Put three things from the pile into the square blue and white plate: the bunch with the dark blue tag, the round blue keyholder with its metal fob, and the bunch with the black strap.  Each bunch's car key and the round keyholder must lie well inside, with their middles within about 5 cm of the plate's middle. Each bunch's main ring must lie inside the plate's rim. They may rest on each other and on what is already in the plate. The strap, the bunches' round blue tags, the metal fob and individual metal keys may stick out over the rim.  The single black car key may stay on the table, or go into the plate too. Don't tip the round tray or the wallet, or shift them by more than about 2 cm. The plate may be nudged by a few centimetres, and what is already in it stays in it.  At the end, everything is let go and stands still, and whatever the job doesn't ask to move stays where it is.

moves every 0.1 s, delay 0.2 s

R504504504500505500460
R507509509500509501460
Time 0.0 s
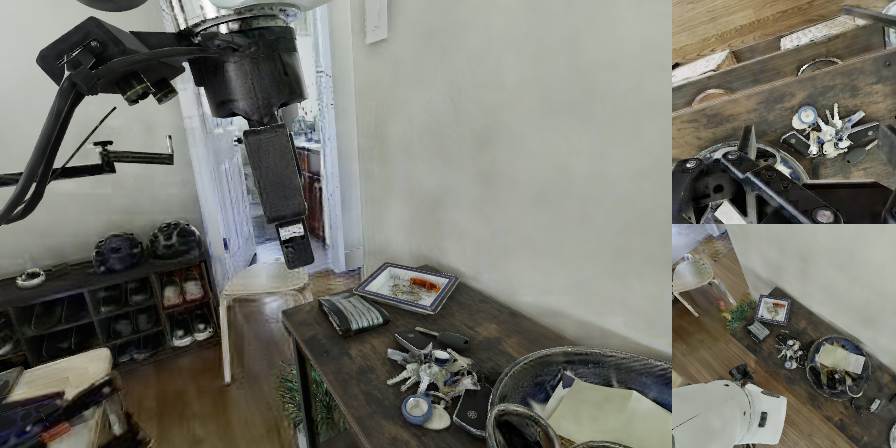C520 R489533323513599503484499599089e374427291

R513515516501516501460
R518520522501522502469
R522523525501525502478
R525524527502527503487
R526525527502528503500
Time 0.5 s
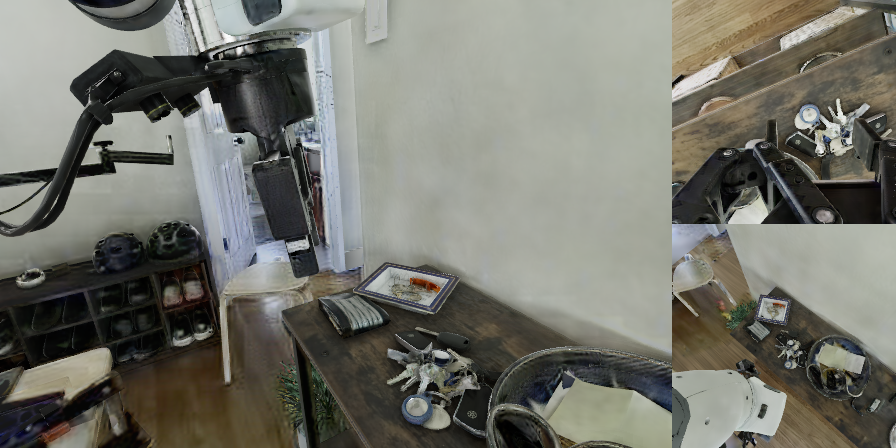C520 R492538328512599501502499600049e380426294

R527525527502528503500
R527525527502528503500
R526525527502528503500
R526525526502528503500
R526524526502528503500
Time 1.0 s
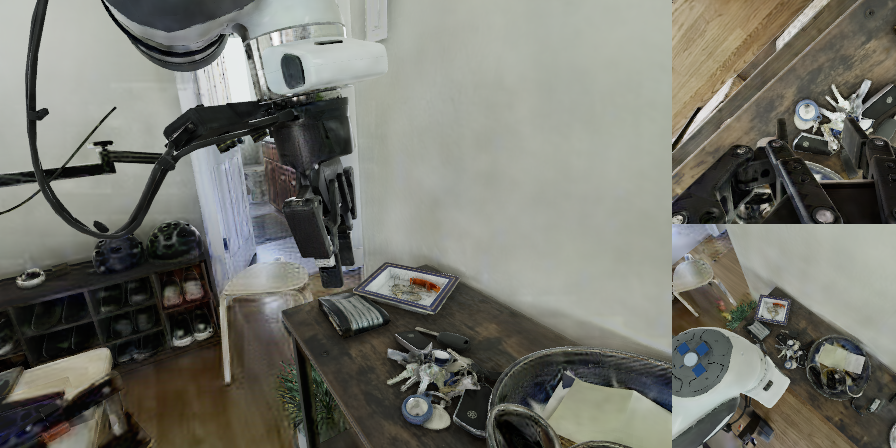C520 R499547337509600499535498594045e395425301

R527524525502527502500
R527524525501527502500
R527525525501527502500
R527525525501527502500
R527525525501527502500
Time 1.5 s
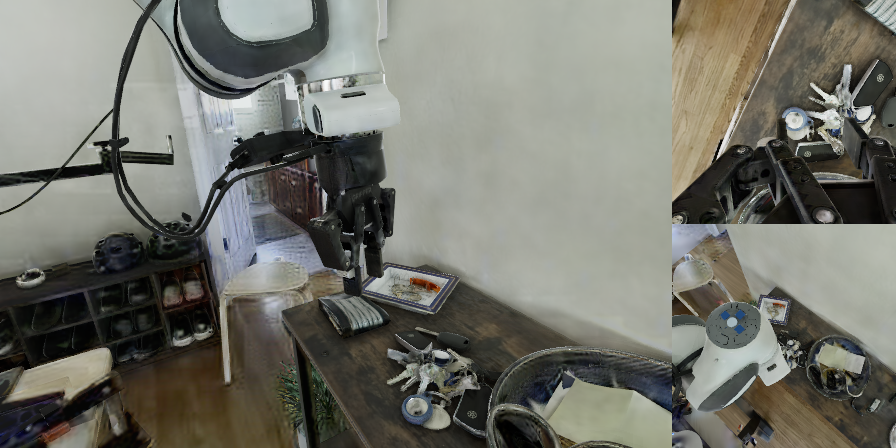C520 R506556347505600499565497576045e411427306

R527525525501527502500
R526526526500527502500
R526527527500527502500
R524529526500526502500
R523530524501525502500
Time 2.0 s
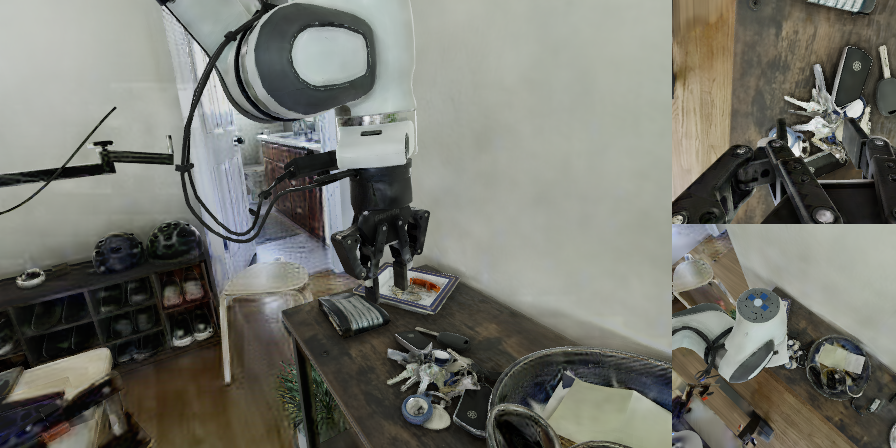C520 R513565355502600500587498550045e425432311

R519522515500518501500
R517521512500511501500
R515519509499506500500
R514518509499503499500
R513517508
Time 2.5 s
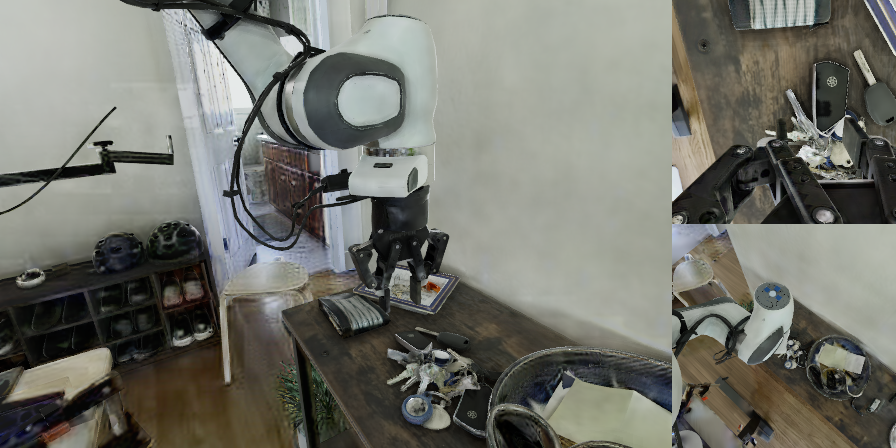C520 R518573362499600501595501531045e435438315

R511515507
R509511505
R508509503
R508508502
R507508502
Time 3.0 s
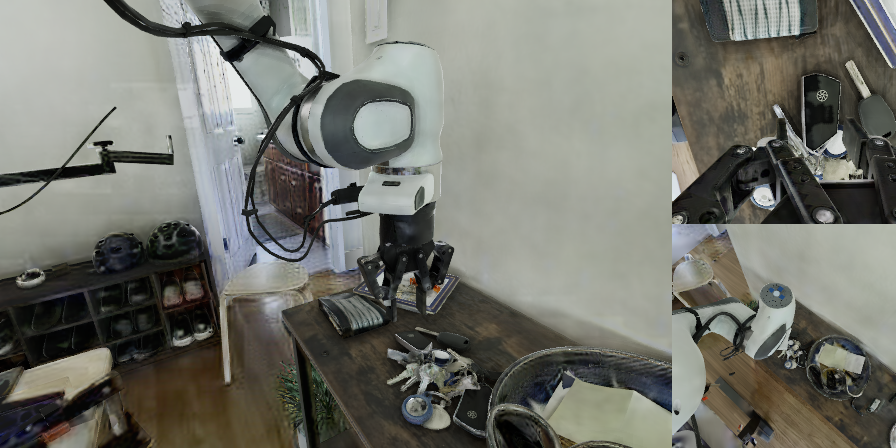C520 R520579365499600501595501531045e440441317

R507509502
R507509502
R506506502
R506504501
R505501500
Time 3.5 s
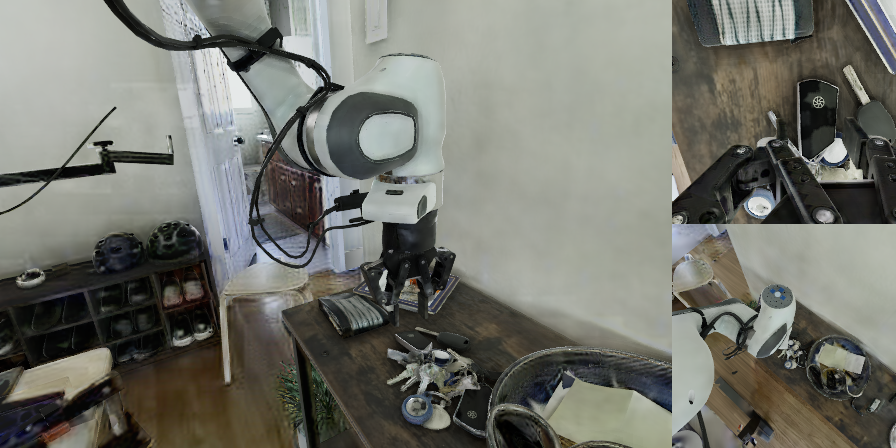C520 R521582366499600501595501531045e442443318

R505500499
R504500499
R504500499
R503500499
R502500500
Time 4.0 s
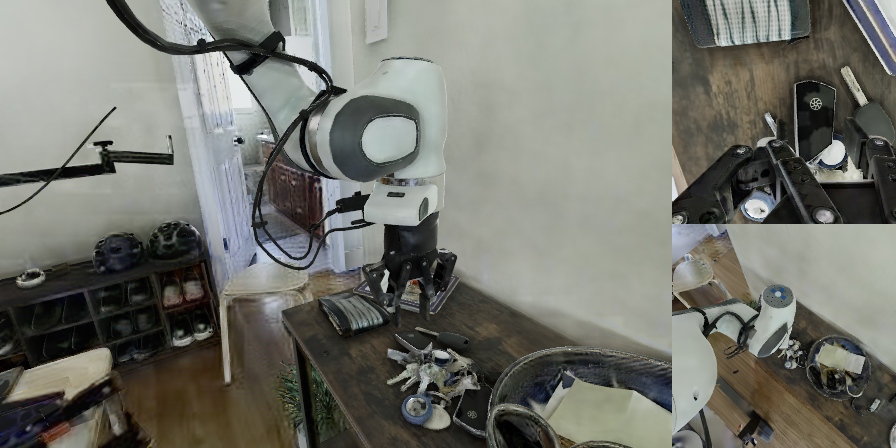C520 R522582366499600500595500530045e442444318

hold
hold
hold
hold
R500506500
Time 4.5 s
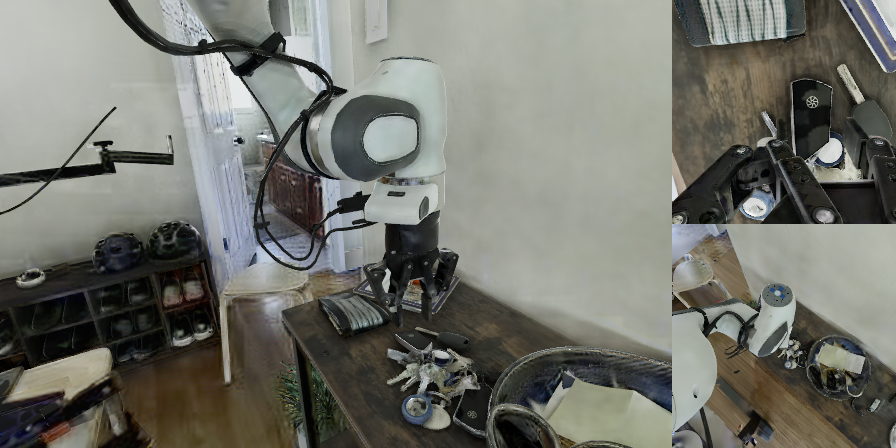C520 R522582366500600500595500530045e443444319

R500513501
R501519501
R501521501
R501518501
R501515501
R501511501
R501509501
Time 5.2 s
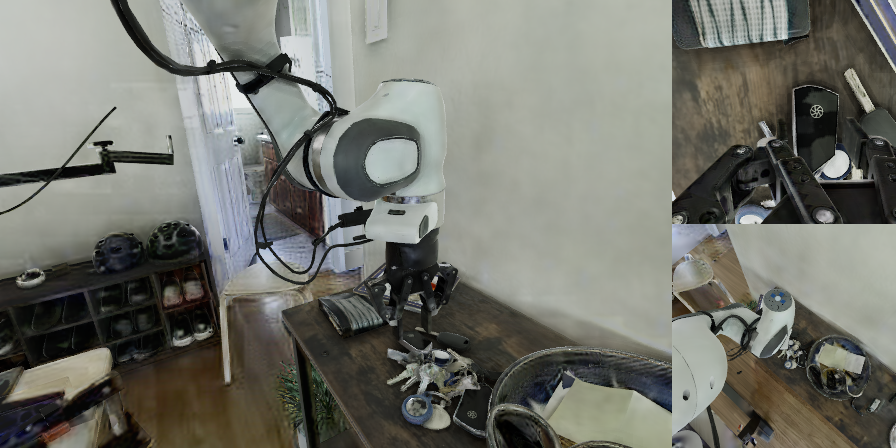C520 R522589366500600500595500530045e446447320

R501506501
R501506501
R501507501
R500508500
R500506500
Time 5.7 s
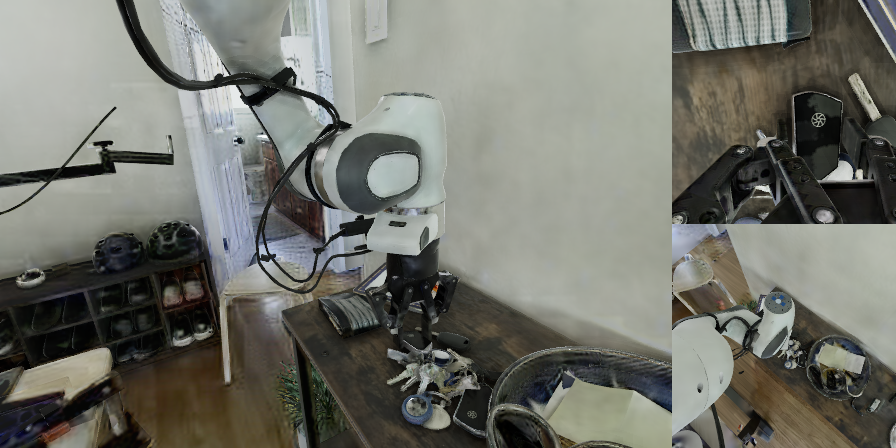C520 R522592366500600500595500530045e447449321

R500504500
hold
hold
hold
hold
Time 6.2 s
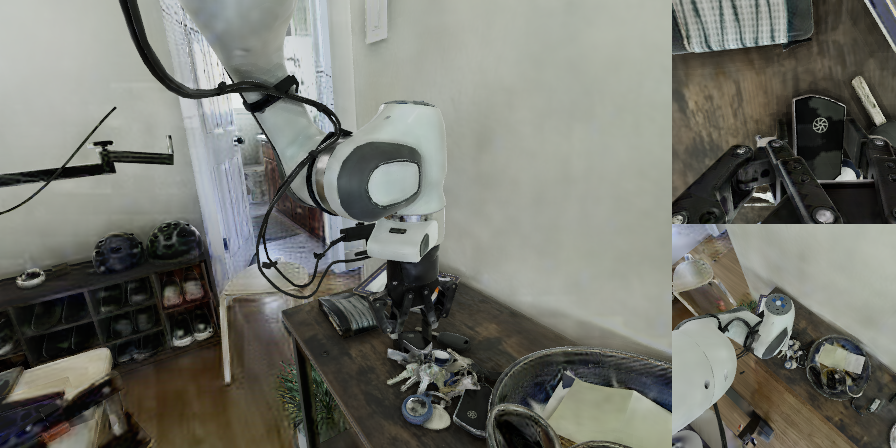C520 R523593366500600500595500530045e448450321

hold
R500499500500500500460
R500499500500500500460
R500499500500500500460
R499499499500500500466
R499499499500500500466
R499499499500500500466
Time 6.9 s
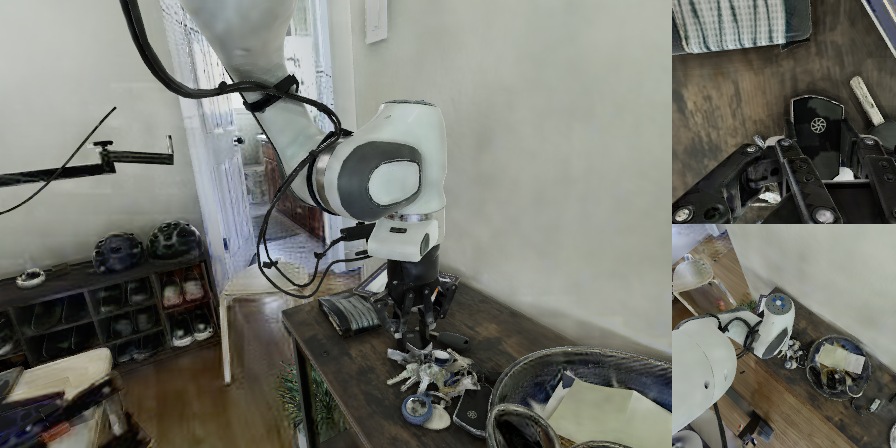C520 R523593366500600500595500530035e448449321

R499499499
R499499499
R499499499
R499499499
R499499499
R499499499
R499499499
R499499499
R499494500500498500490
R499489500500497500490
R499477501500492500490
R499465502500488501490
R497450504500483501490
R495438505500479502490
R495433516500476502490
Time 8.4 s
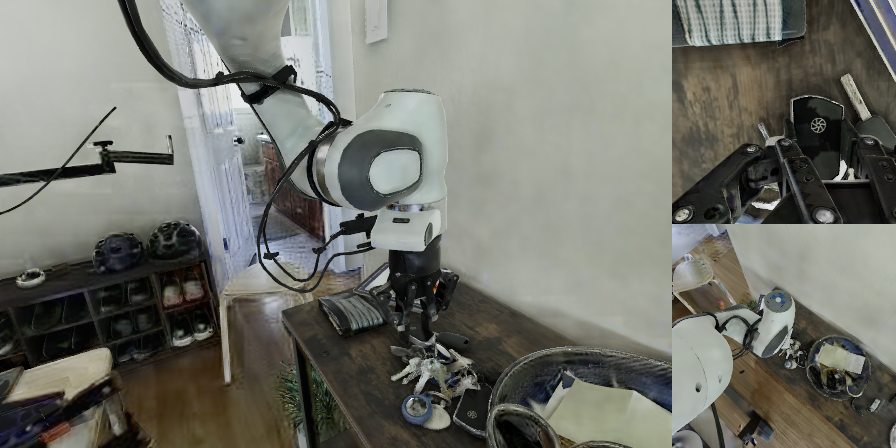C520 R524587367502600500593499537035e445447320

R495433526500474502490
R496451538500476502490
R497469545501477503490
R498485546501480503490
R501497548500480503490
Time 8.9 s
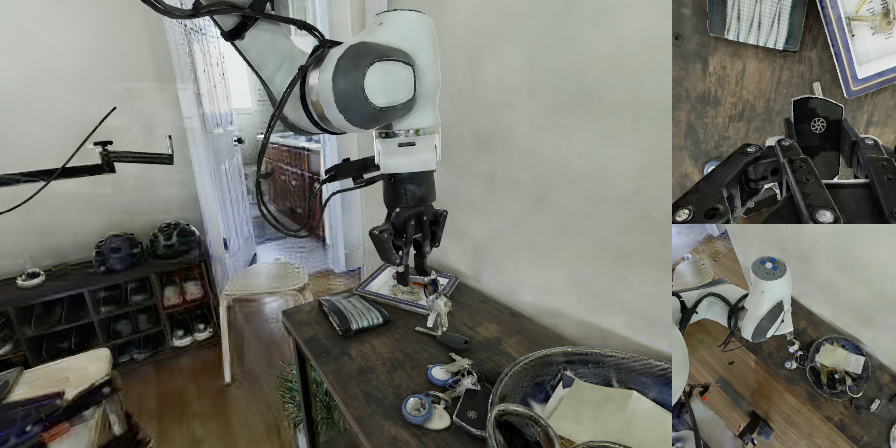C520 R523566376503600499579498561035e438441319

R504503547500482503490
R506506544500483503490
R507506534500487503490
R507507528500488503490
R507507523500490503490
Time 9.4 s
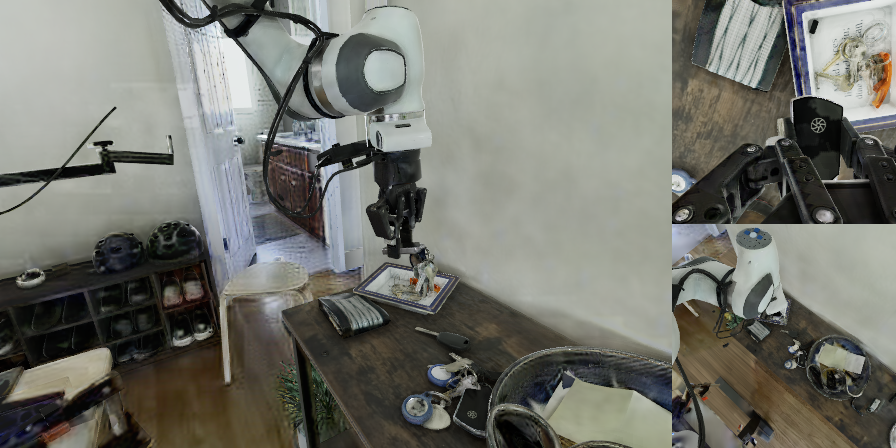C520 R522565391502600500566499575035e440443323

R506507521500490502490
R504506520500491502490
R503505518500492502490
R503504515500494502490
R503504513500494502490
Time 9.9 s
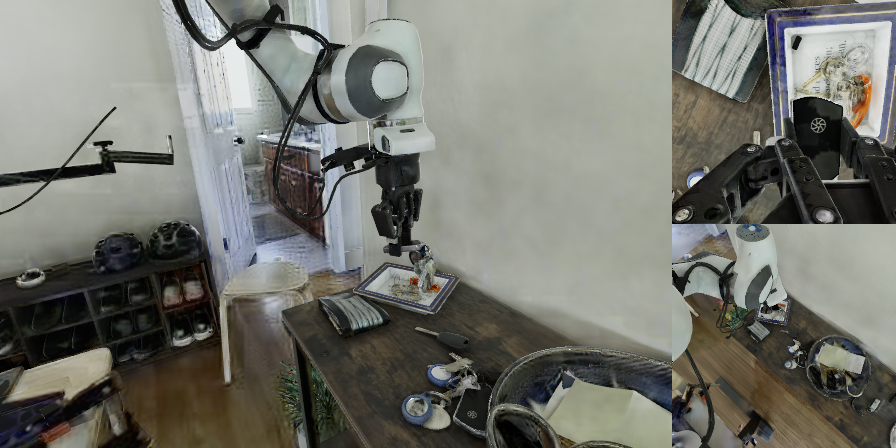C520 R523567397502600500560499580035e443447326

R503504513500494503490
R502505513500493503490
R502505512500494502490
R502504510500495502490
R502502508500496502490
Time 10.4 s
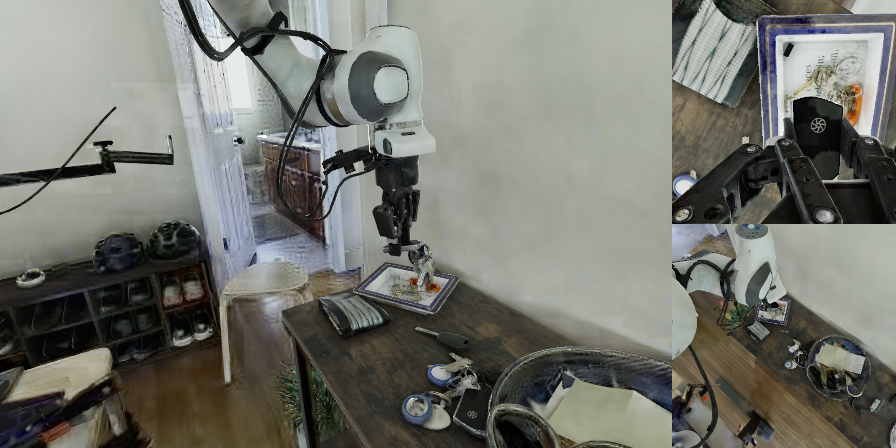C520 R523568400502600500556499583035e444449327

R502501507500496502490
R502500506500497502490
R501500505500497502490
R501500505500497502490
R501501503
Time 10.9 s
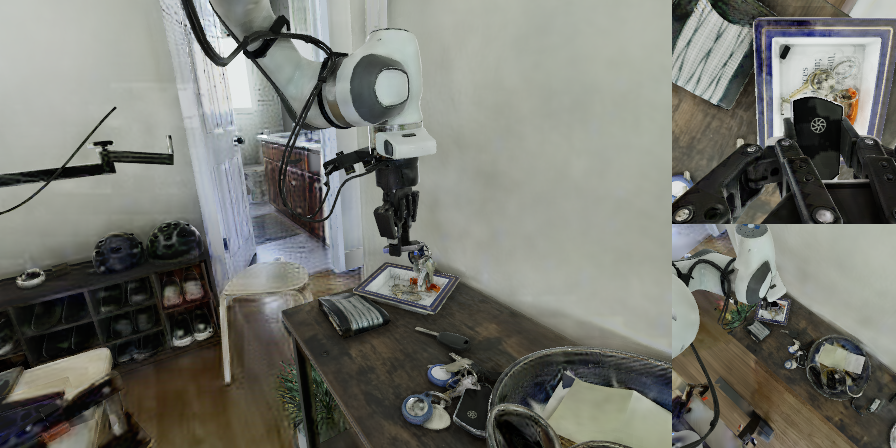C520 R524569401501600500555500584035e445450328

R501501502
hold
hold
hold
hold
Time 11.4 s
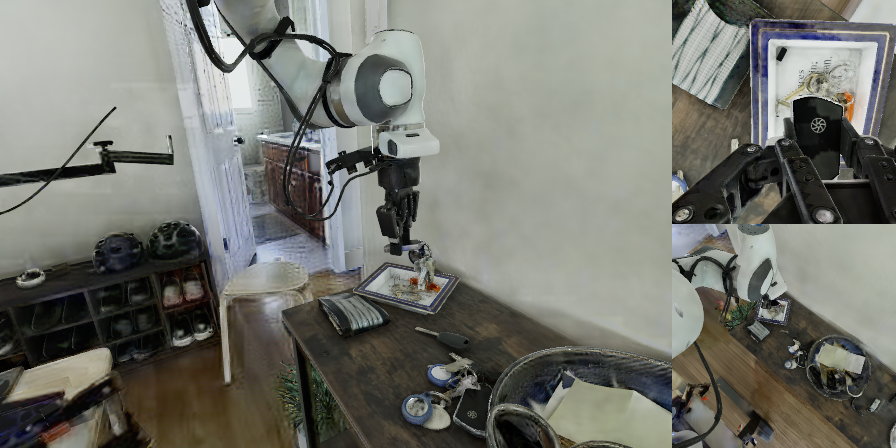C520 R524569403500600500553500585035e446451328

hold
R498499499
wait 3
R498504499
R498508500
R498517501
R498525502
R499530502
R500531504
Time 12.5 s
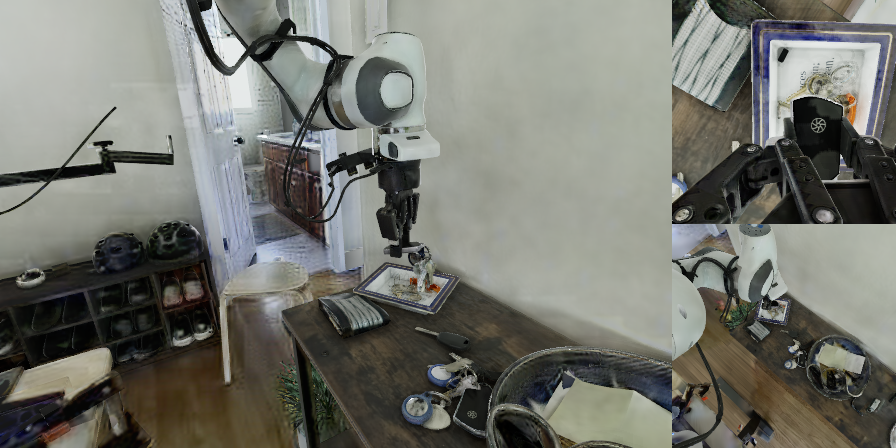C520 R523572402499600499553501585035e447452329

R501531504
R502529503
R503522502500501497490
R504520501500501497490
R504518501499501497490
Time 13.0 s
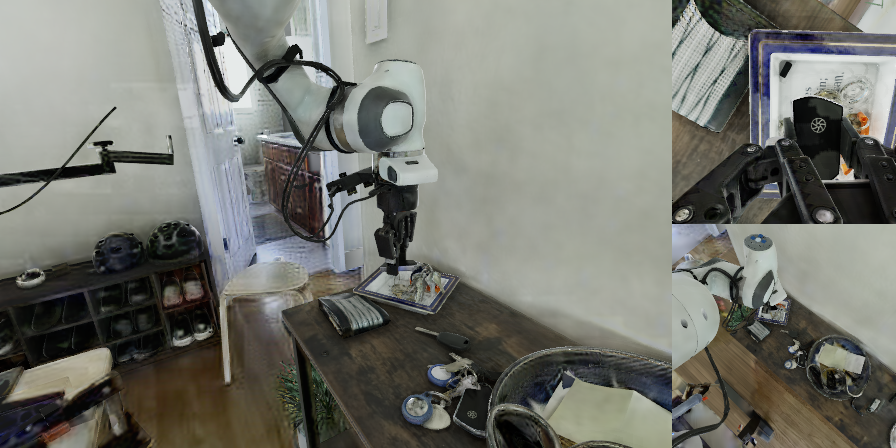C520 R522581403497600500553501585035e450456330

R504517501499501496490
R504517502499501496490
R505514502500501496490
R504514501500501497490
R504514501499501497490
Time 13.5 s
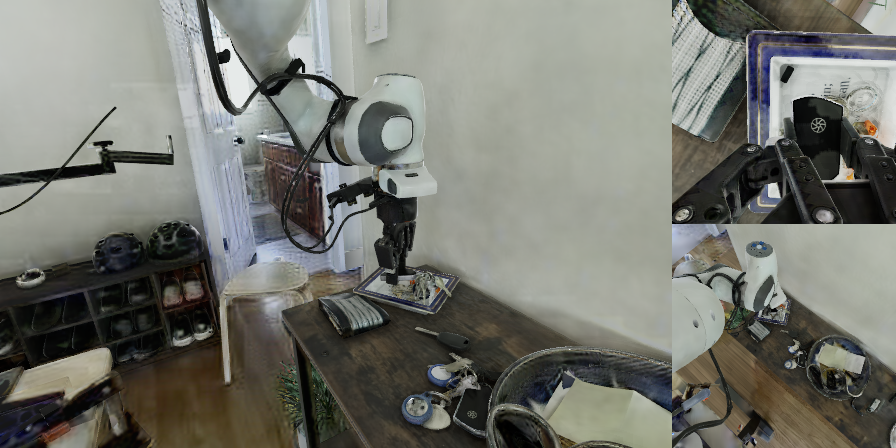C520 R522585403497600500552501585035e451458331

R504515501499501497490
R504513501499501497490
R505512501499501496490
R505511501499502497490
R505511501499502497490
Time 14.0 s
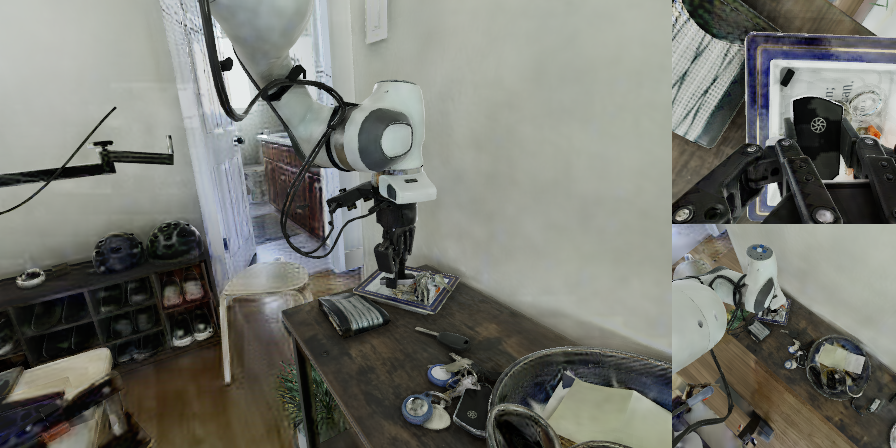C520 R522586403497600500552501585034e451459331

R505510501499502497490
R505510501499502497490
R504509502500501497490
R502506502
R502502501
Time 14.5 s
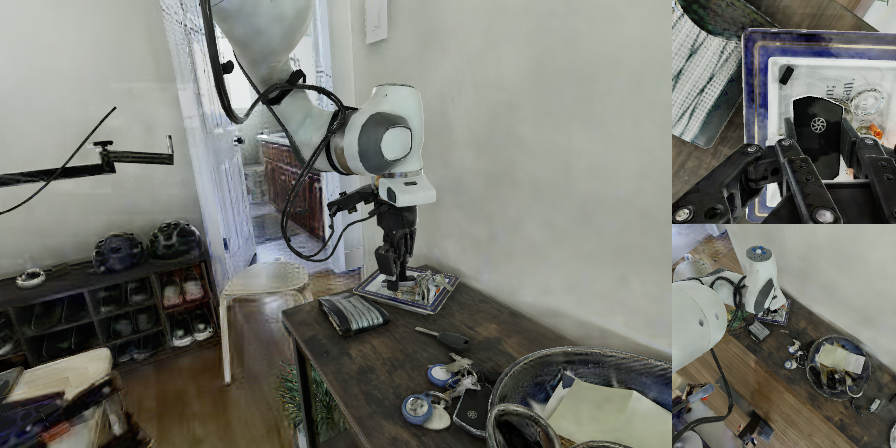C520 R522589403499600500553501585034e451459332

R501498499
R501497498
R501497498
R501497498
R501497498
R500498498
R500498498
R499498498
R499498498
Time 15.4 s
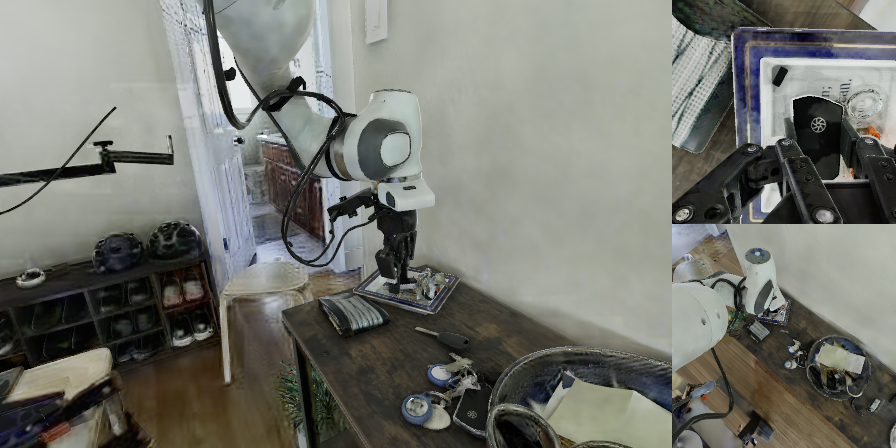C520 R523589404500600500553500585034e452460333

R499498499
R498499499
R498499499
R498499499
R498499499
R498499500500500501514
R497499500500500501514
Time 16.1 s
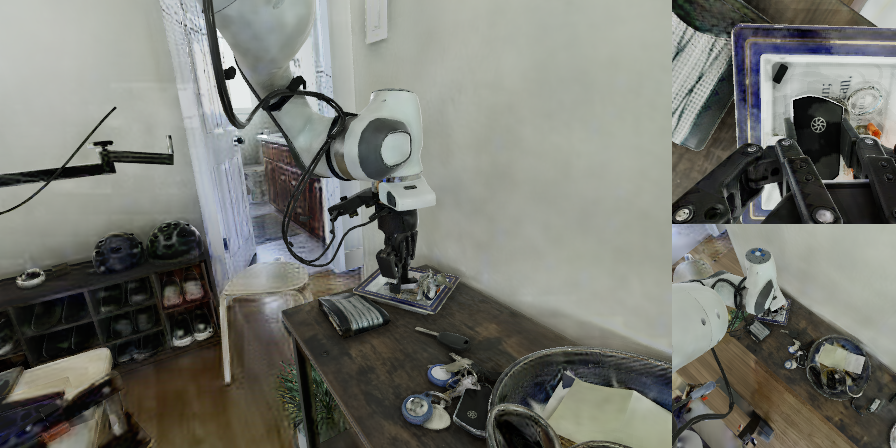C520 R523589404500600500553500585034e452460333

R497499500500500501514
R497499500500500501508
R497500500
R497501500
R498501500
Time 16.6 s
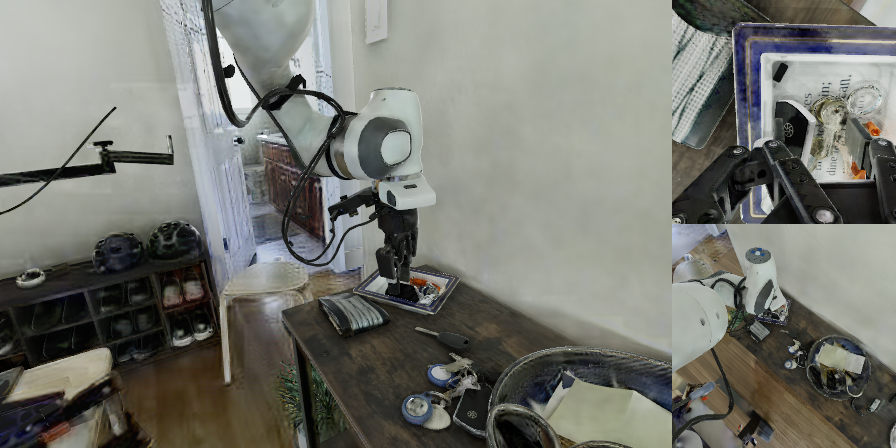C520 R523589403500600500553500585048e451460333

R498500501
hold
hold
hold
hold
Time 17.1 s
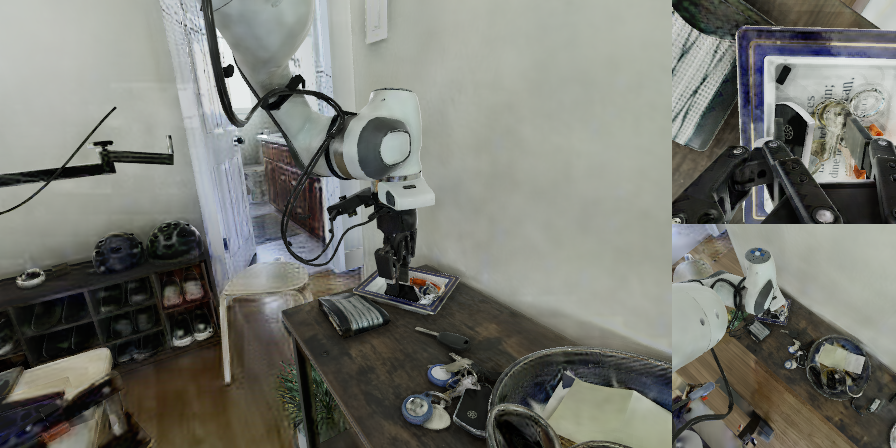C520 R523589403500600500553500585048e451459332

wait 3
R500493501
R500486501
R501468499500498500500
R501453497
R502455483500496500500
R502463469500496500500
R501474459500496500500
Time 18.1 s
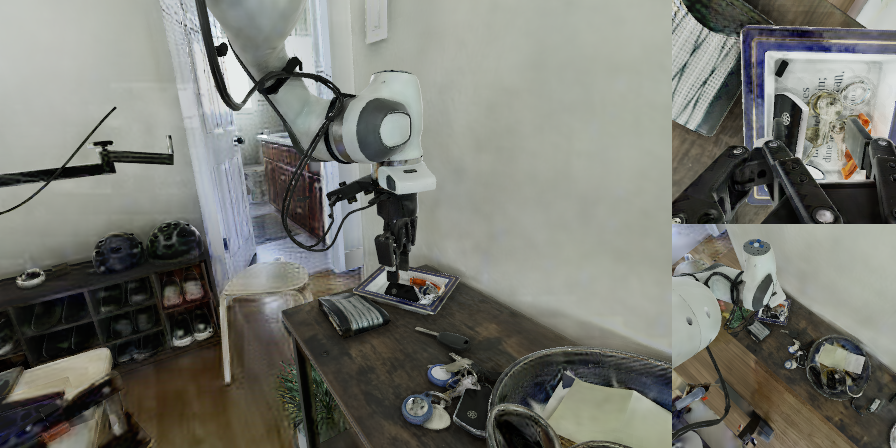C520 R523579403500600500552500585048e449455330

R500488451500496500500
R500496450500496500500
R500501450501496500500
R500502466502497499500
R501501466502497499500
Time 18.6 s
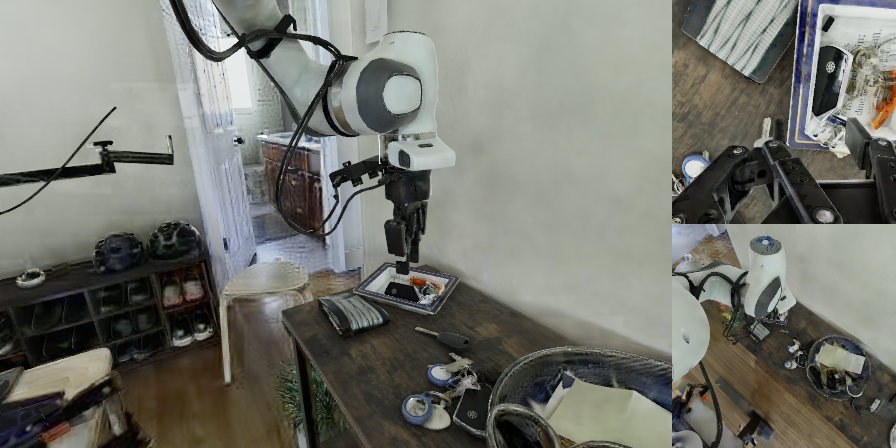C520 R525572386499600498549502587048e445447323

R502500465502497498500
R504500460502497498500
R504499468502497498500
R505500465502497498500
R505502463502497497500
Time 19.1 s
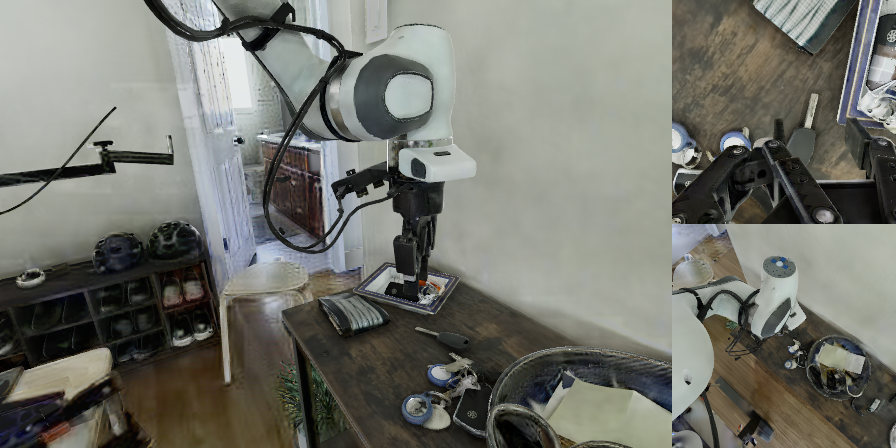C520 R526573371497600499547503588048e443444317

R506503459502497497500
R506502467501497497500
R505507472501498497500
R505511480501498497500
R505514483502498497500
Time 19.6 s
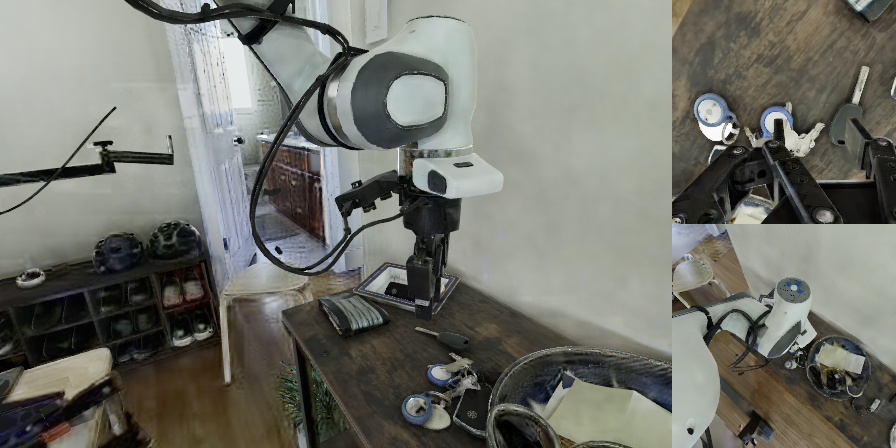C520 R527574357497600499545502589048e442442312

R505515485502498497500
R507513487502498498500
R507511491501499498500
R508511495501499498500
R509512498502499497500
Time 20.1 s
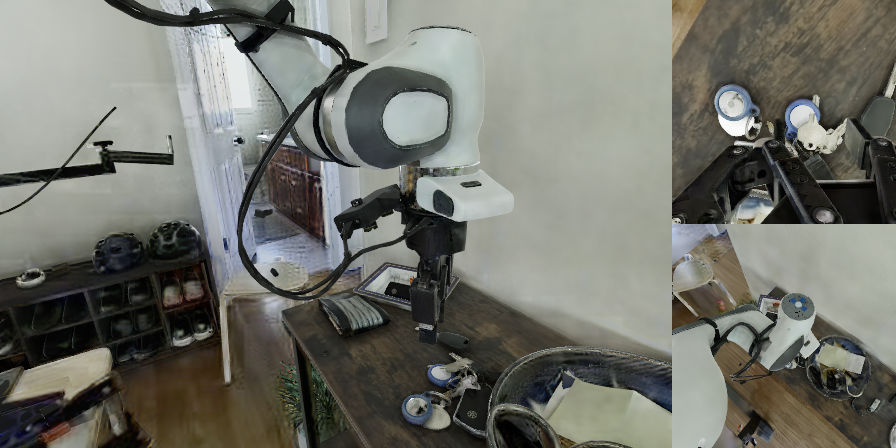C520 R526577351497600499544502590048e442441311

R509514499502499497500
R509516498501499497500
R509515497
R510512498501498498500
R510509500501498497500
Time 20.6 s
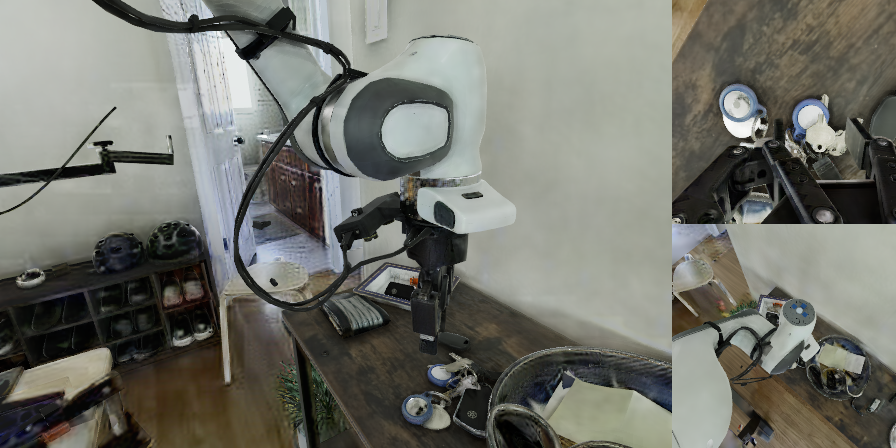C520 R526580350498600499545502589048e443442310

R510507501501498497500
R510506501501499497500
R510506501501499497500
R508506500
R506504501
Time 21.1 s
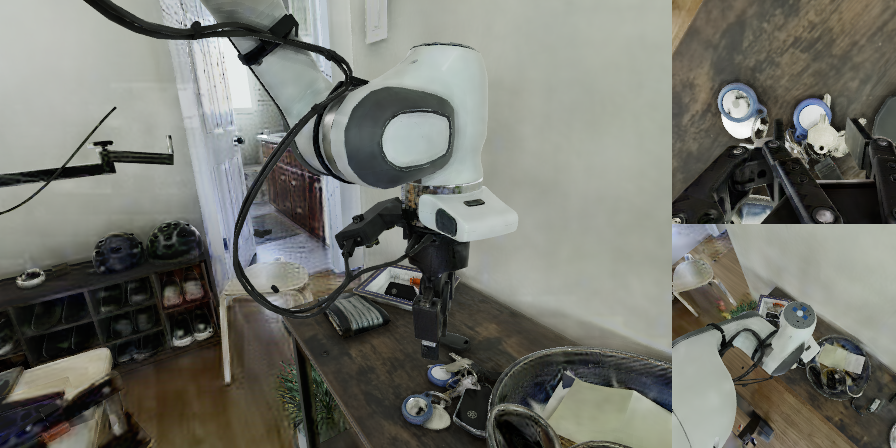C520 R527581349499600500544501590048e444443310

R503502501
R502500502
R502499502
R502498501
R502499500
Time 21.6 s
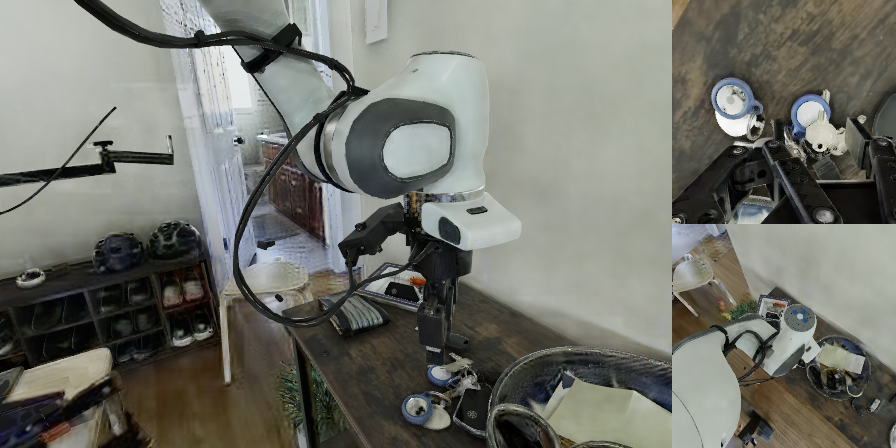C520 R528583350500600500543500590048e445444311

hold
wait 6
R499506499
R499512500
R499518500
R500521501500502500500
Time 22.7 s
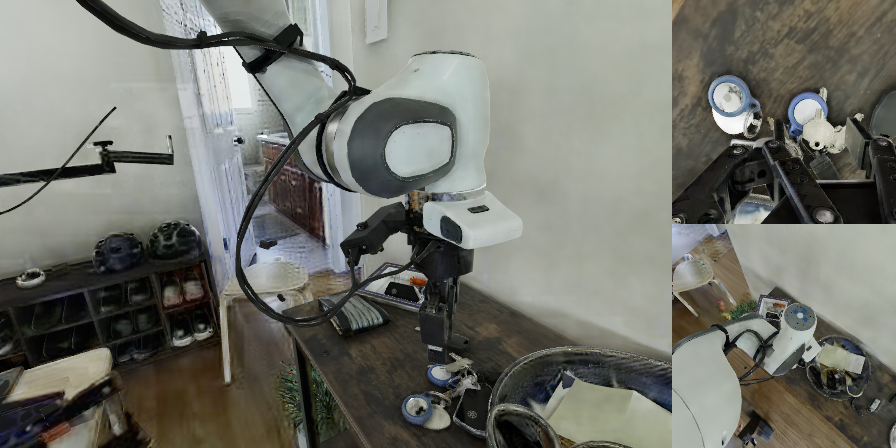C520 R528583350500600500543500590048e445444311

R501519502
R502516502
R503513502
R503511502
R503507502
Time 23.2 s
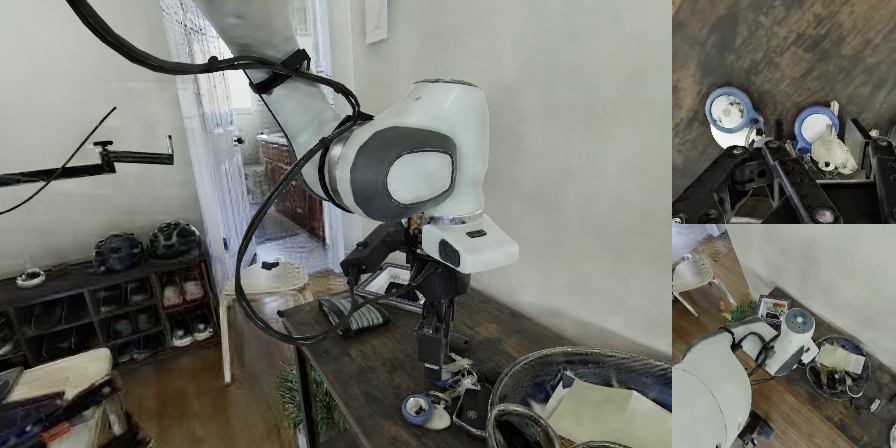C520 R527590349498600500543501590048e448447312

R503507502
R503507502
R503508502
R503507502
R503505502
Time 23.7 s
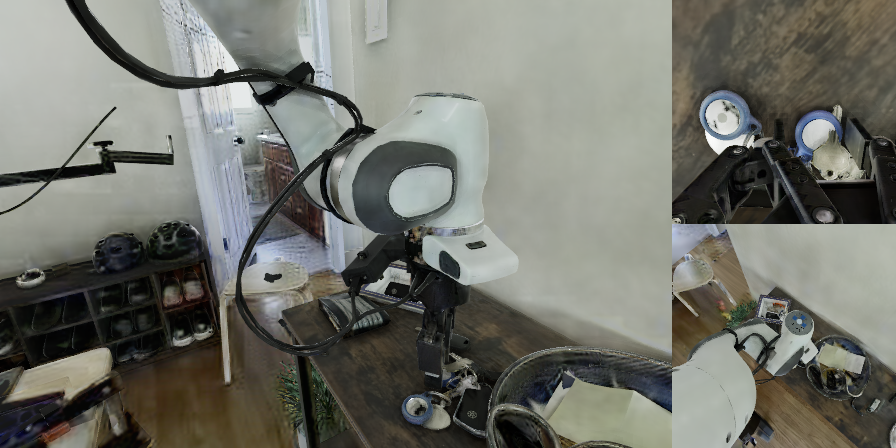C520 R527593349498600500543501590048e450449312

R503502502
R503501502
R502500502
hold
hold
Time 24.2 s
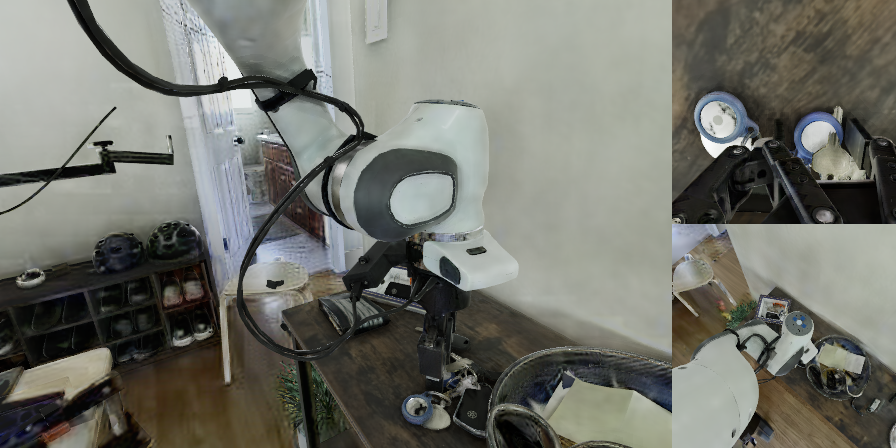C520 R528594350499600500544500590048e451449313

hold
hold
hold
R498500499
hold
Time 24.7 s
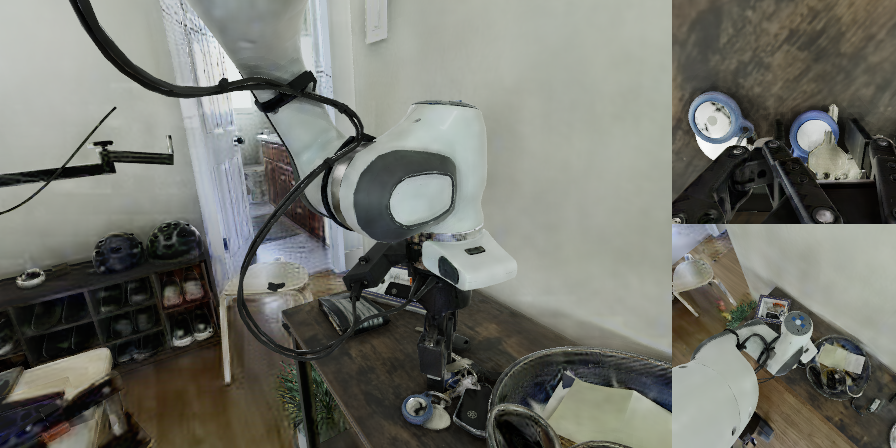C520 R528594350500600500545500589048e451450313

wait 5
R500498499500500500460
R500498499500500500460
R500498499500500500460
R500499500500500500464
R500499500500500500465
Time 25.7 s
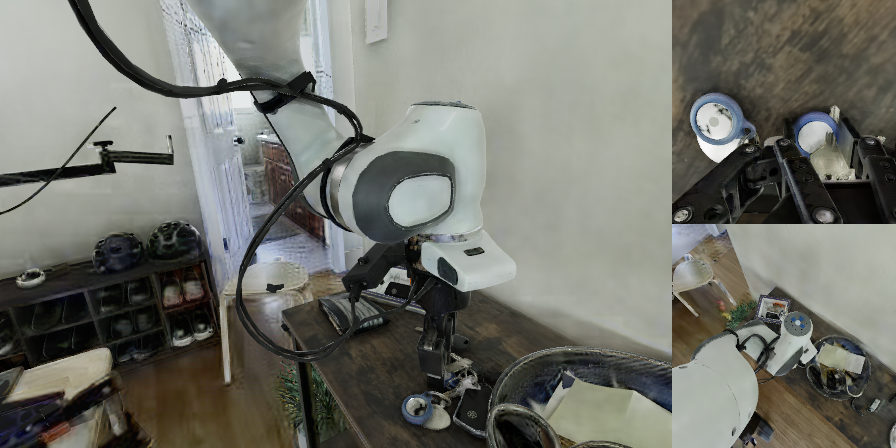C520 R528594350500600500545500589035e451449313

R500499500500500500465
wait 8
R500494500
R501488500500499500490
R502476501500497500490
R502465502500496501490
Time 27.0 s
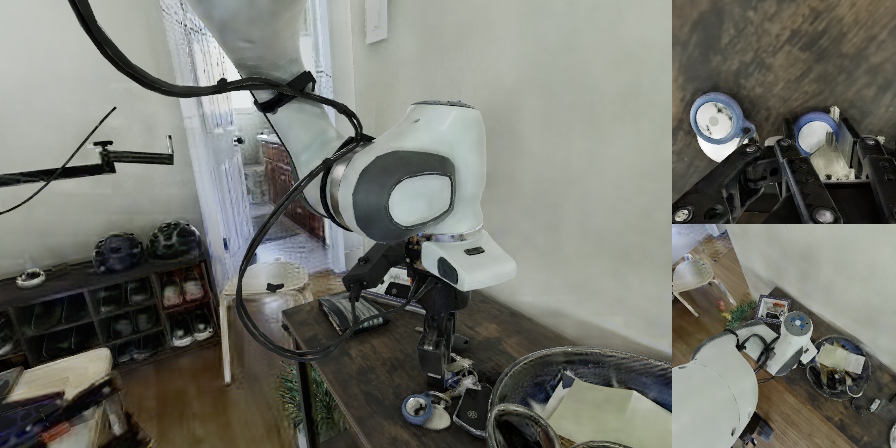C520 R529593350501600500545500589035e449448313

R502450503500494502490
R503439504500492502490
R504430506501491502490
R505425507501491503490
R504425513502490503490
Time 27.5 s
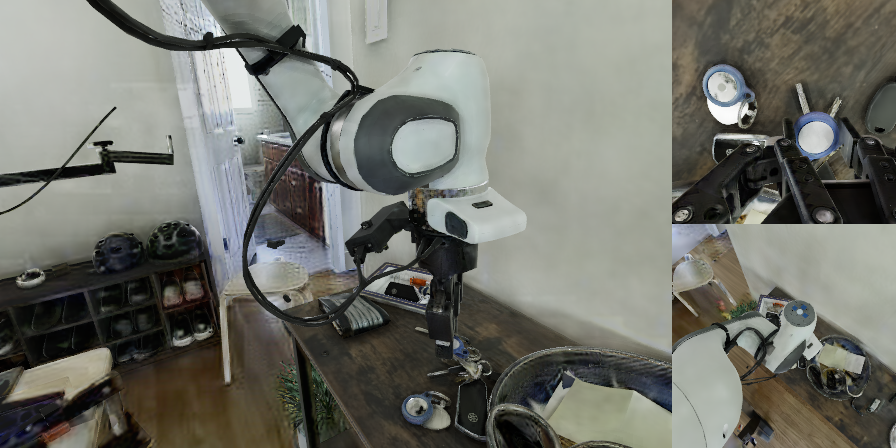C520 R531577350502600498540501592035e443443311

R503426519502490503490
R498445531503491503490
R494463541503491503490
R491479547503492503490
R489492551502492504490
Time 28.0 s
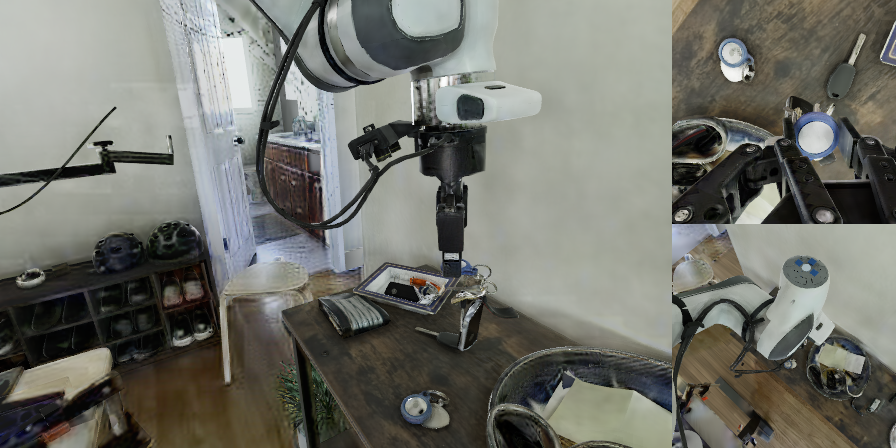C520 R532552356503600498531501595035e433436311

R489498553502493504490
R491500554502494504490
R493502555502495503490
R494503555502495503490
R495503554501495503490
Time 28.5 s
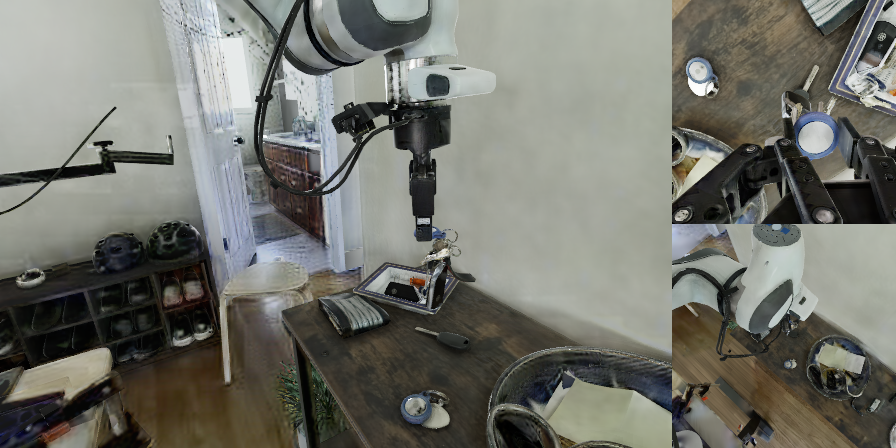C520 R526549373502600499522501598035e432436315

R495503553500495503490
R496503553500495502490
R496503554500495502490
R496503554500495502490
R497504551500496502490
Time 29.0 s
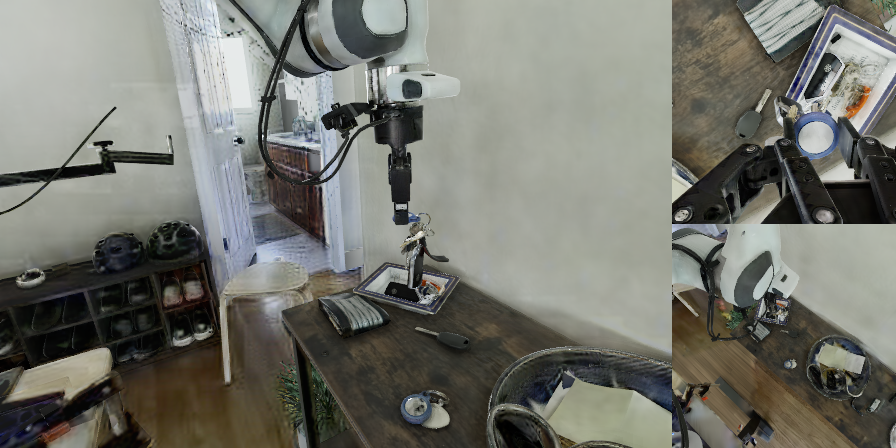C520 R521549392502600500515500599035e435439320

R498504546500496502490
R500504536500497502490
R502506530500498502490
R503507526500498502490
R503507523499498503490
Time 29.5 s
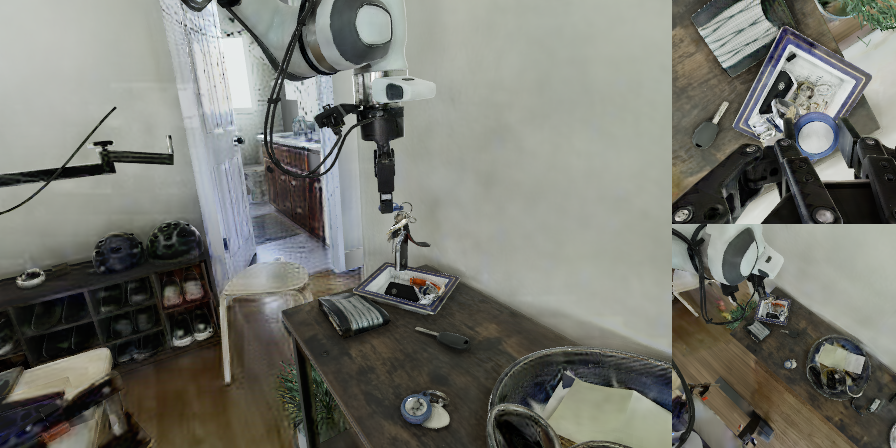C520 R518550406502600500509499600035e437443326

R502507522499499503490
R503506520
R503506517500499502490
R503506516
R502506515
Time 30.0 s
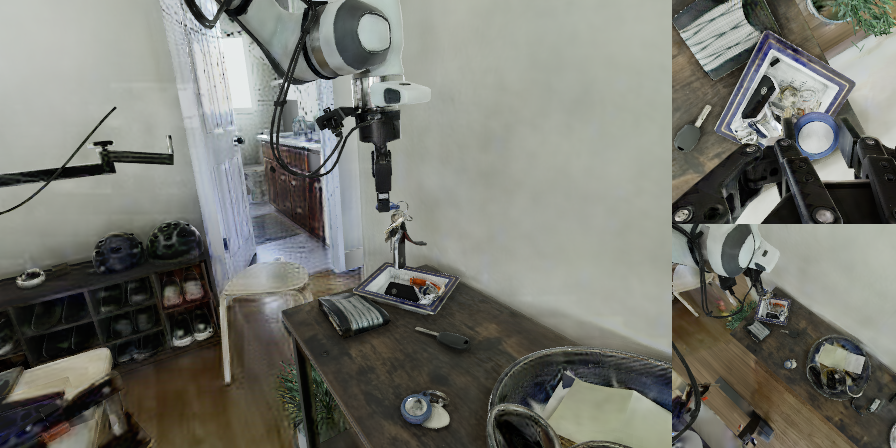C520 R518551412501600500507500600035e439445328

R502506515
R502506514
R502505512
R503504509
R503503507
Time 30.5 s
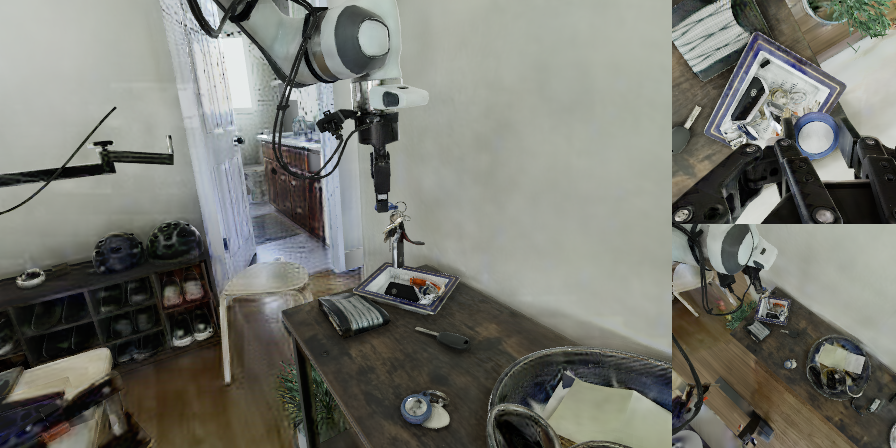C520 R517552415501600500507500600035e440447330

R503503506
R503503506
R502503505
R501502503
hold
